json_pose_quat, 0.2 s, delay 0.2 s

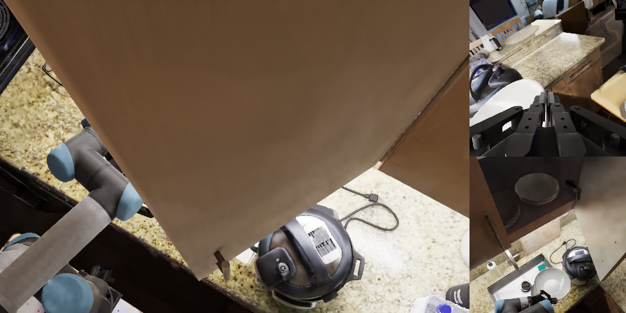R 284 -139 458, -35 -84 -40, -79 50 -36, 4. Camera 131 -411 1825, 26 15 -95, 51 -86 0
{"arm": {"position": [0.284, -0.139, 0.458], "rotation": [0.384, 0.315, -0.776, 0.388], "gripper": 0.004}}

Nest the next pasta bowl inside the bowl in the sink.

{"arm": {"position": [0.339, -0.133, 0.379], "rotation": [0.378, 0.270, -0.796, 0.387], "gripper": 0.000}}
